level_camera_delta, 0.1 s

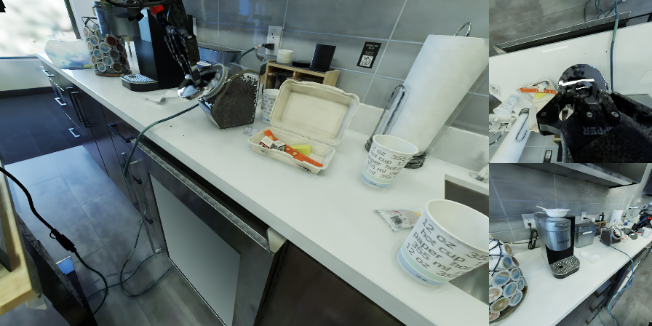R -131 114 570, 28 95 15, -60 5 80, 41. Camera 300, 5 56 83, 100 -9 0

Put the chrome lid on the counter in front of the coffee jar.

R508521475492491513460
